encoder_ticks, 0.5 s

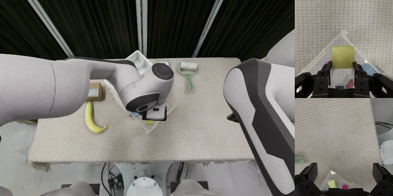R joints -11 -38 -6 -150 -4 110 46, 322 -352 319, -4 1 -100, -96 26 4, 85. L joints 23 24 -65 -132 28 129 75, 351 -72 117, -13 11 -99, 4 99 10, 30. Camera 140 -55 837, 39 -1 -92, -2 -100 0
1927,1620,1976,346,2004,3298,2572,85,2306,2318,1307,545,2362,3517,2897,30

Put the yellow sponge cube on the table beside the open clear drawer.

1927,1620,1976,346,2004,3298,2572,85,2317,2290,1277,514,2339,3530,2890,0
